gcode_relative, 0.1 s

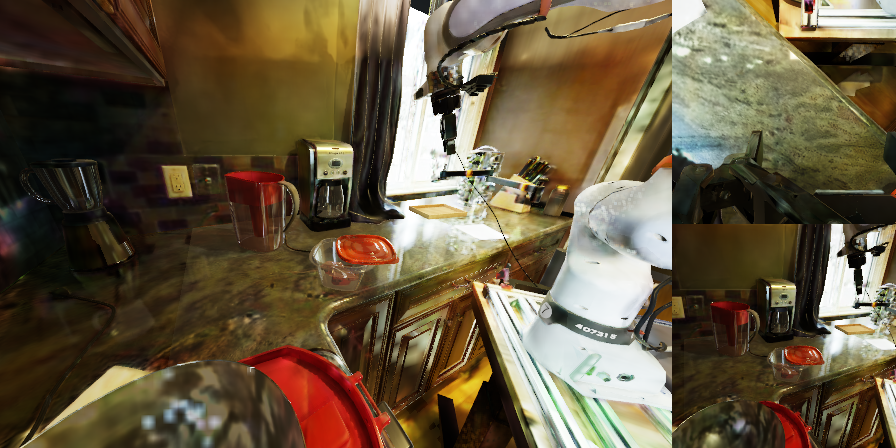R 242 283 338, 5 -28 -96, -100 -1 -4, 89. Camera -503 376 363, 88 30 -37, 34 -94 4

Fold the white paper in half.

G91 G1 X11.5 Y-6.9 Z0.1 A0.3 B-0.1 C0.6 S88.8
